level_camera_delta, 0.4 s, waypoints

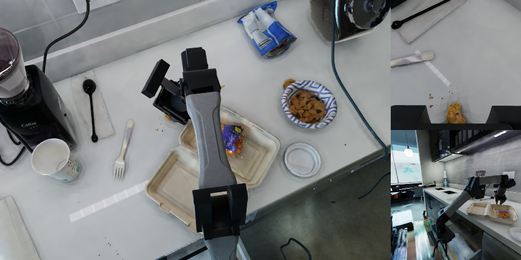R -55 746 379, -55 81 21, 35 0 94, 25. Camera 776, 0 91 41, 100 0 0

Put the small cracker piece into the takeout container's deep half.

R541433478502533495495
